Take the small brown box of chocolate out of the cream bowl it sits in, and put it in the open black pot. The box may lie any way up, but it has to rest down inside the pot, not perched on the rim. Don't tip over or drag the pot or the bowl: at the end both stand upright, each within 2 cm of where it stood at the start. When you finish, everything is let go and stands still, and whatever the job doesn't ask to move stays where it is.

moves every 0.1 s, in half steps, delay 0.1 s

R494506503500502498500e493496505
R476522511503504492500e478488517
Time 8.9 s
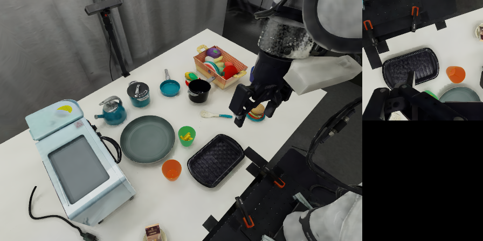C555 R544596314493597476410484459087e627530240

R447550521508508485500e453476536
R413584531511514477500e423466560
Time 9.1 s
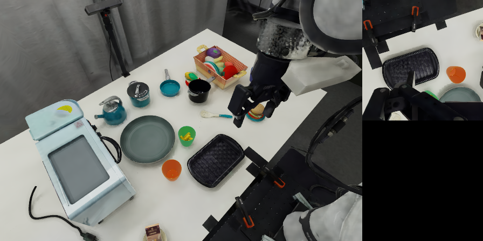C555 R542597315494597476410485459087e626529241

R383620533516516472500e392460586
R358654523516516468500e367460607
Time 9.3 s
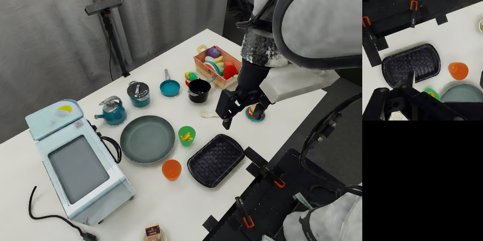C555 R536603316497598480408490462087e621527244

R340684503516514470500e346470627
R326704473512512473500e332486637
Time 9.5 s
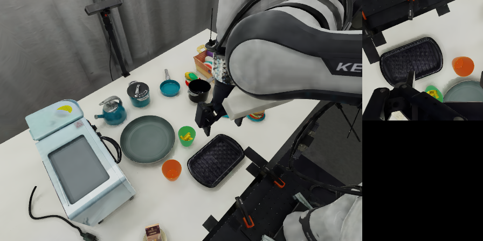C555 R526614318504599484406498465087e612524251

R319714435507510481500e325504644
R366650448504506488500e370510610
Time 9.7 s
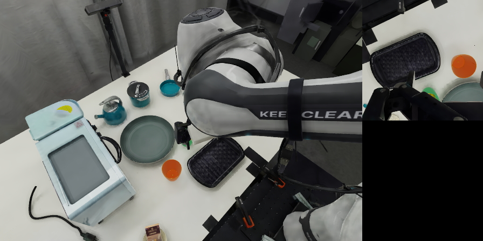C555 R517626316508599487406504467087e604523257

R368646420499506494500e373526606
R369644394494508501500e376540600
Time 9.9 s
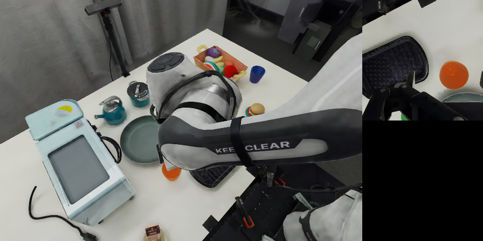C555 R504644308512598488406508468087e591524268

R362650354489510505500e372552600
R372648325485510506500e374562598
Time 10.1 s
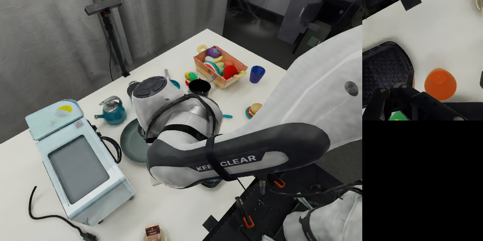C555 R495654300511598486405507469087e583526274

R390624330481512506500e387566592
R412592359481512506500e409560577
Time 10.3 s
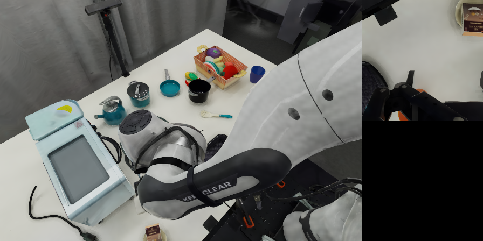C555 R489663289510598484405505470087e576528278

R436556409485510504500e438548556
R457526458492508503500e465530538
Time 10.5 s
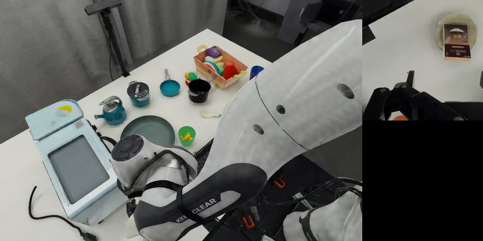C555 R482673273508597478404502472087e568533285

R471508490496506501500
R479498505
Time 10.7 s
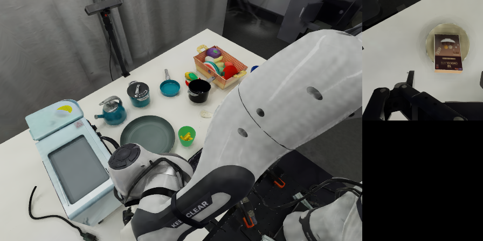C555 R480676269508596475404501473087e565536287

R485494508
R487494504
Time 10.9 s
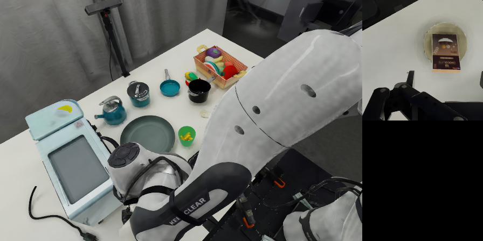C555 R479676270507596474403500474087e565536288

R490494503
R492496501
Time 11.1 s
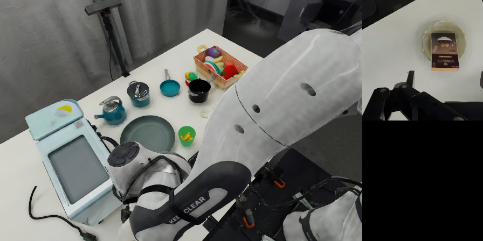C555 R478676270507596474403500474087e565536288

R496498501
hold
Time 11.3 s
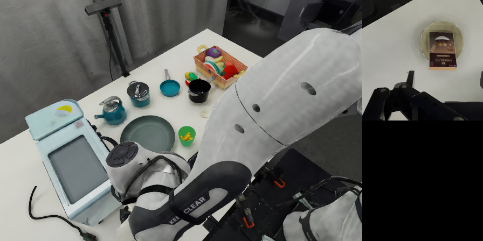C555 R477675270506597475403500475087e565536288

hold
hold
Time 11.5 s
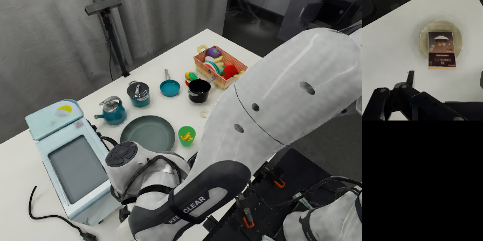C555 R477675270506597475403500475087e565537289

hold
hold
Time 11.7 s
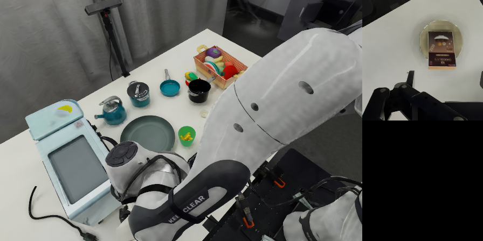C555 R477675270506597475403500475087e564537289

hold
R503516492500500500492
R502536486500502500492
R503556478498502500489
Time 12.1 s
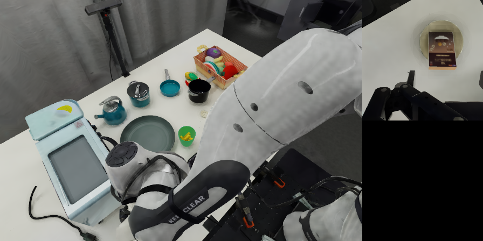C555 R477676270507596475403500475083e564537289

R499570474
R499572476
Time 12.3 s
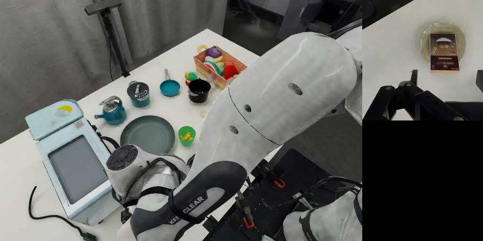C555 R478679269508596474403501475077e562539291

R499568480
R498554486
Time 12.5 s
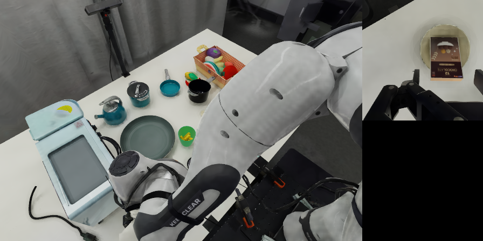C555 R479684267508596473403501475075e560541292

R495540491
R494524497503502504460
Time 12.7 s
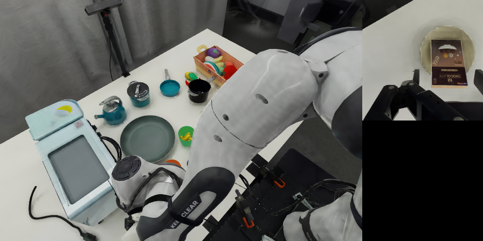C555 R479688265508596472403501476075e558543293

R492514501503502504460
R492508501503502504460
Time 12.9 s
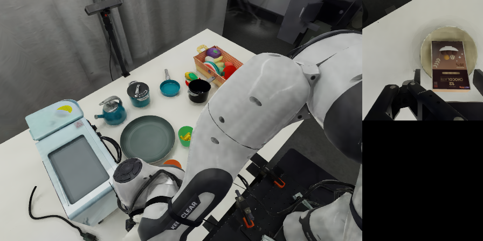C555 R479689265508596472403501476068e557544294

R492506503503500504460
R492506503503500504460
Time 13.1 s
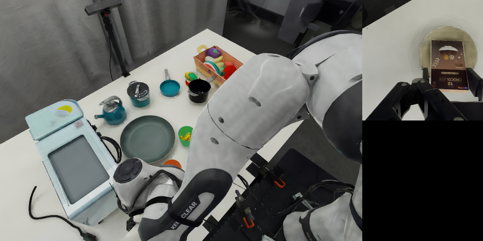C555 R479690265508596472403501476051e556544294

R494506501503500504460
R496506501504500503460
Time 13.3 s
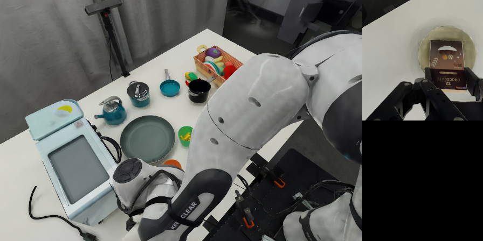C555 R479690265508596473403501476048e556544294

R498506502504500503460
R500506502
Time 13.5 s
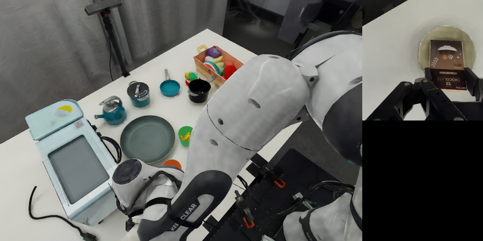C555 R478690265507596473403501476048e556544293

R500506502
R500506502
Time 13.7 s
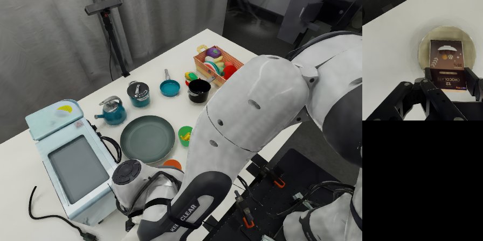C555 R478690265507596473403501476048e556544293

R500506502
R502490502
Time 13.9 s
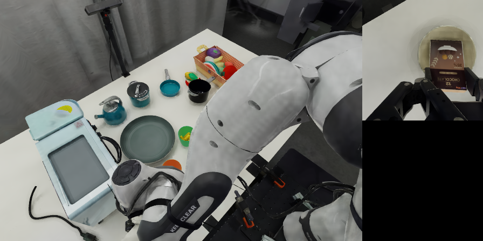C555 R478690265507596474403501476048e556544293

R502472502
R503442506
R506410513
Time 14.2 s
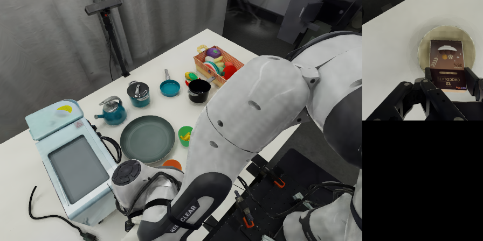C555 R478689265507596474403500476048e556544293

R521384539
R540372566
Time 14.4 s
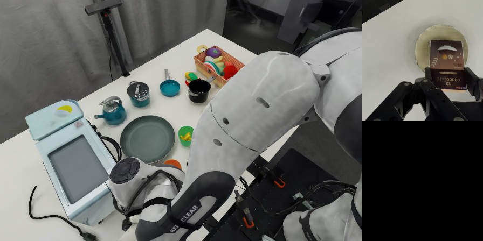C555 R476685266505597474403499477048e559542291

R555370588
R566376598
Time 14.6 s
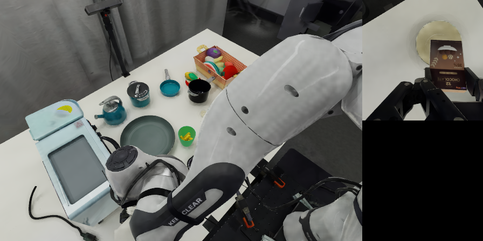C555 R476676271505597475402499478048e564537289

R569388590
R568398580
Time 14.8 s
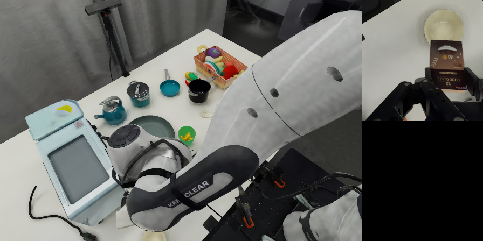C555 R478667279505597475402499478048e570533287

R556430546
R544458516496494497490
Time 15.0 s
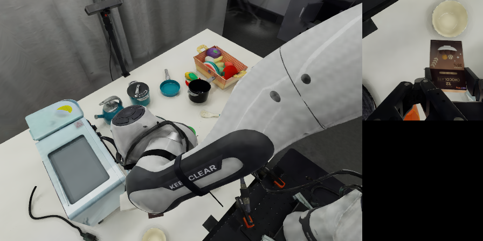C555 R480662285505597475402500478048e574531284

R535480495496494499490
R530492484494496499490
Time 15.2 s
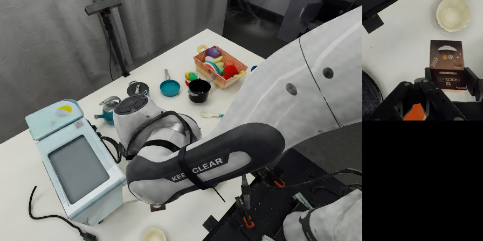C555 R482657289505597476402500478048e577529281

R526494485494496499490
R524494489494496499490
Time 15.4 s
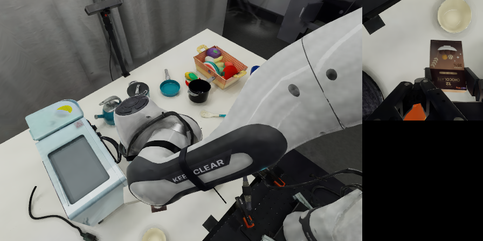C555 R483658288505597476402500478048e577529281

R521492493
R515492496
